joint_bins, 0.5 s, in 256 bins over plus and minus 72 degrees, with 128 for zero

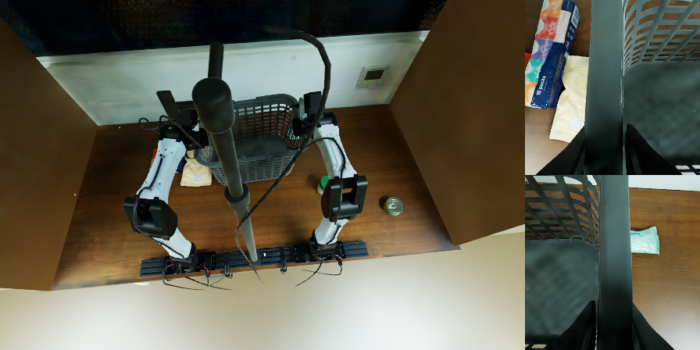R joints 3 97 93 -50 -1 0, 447 -227 254, 59 6 -80, 8 -100 -2, 24. L joints -13 96 95 -57 -9 -15, 417 189 256, 55 3 -83, 10 -100 2, 25. Camera -164 -29 1014, 47 -3 -88, -8 -100 -1

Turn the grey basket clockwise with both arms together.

130 125 124 128 132 133 49 130 131 131 128 132 133 48
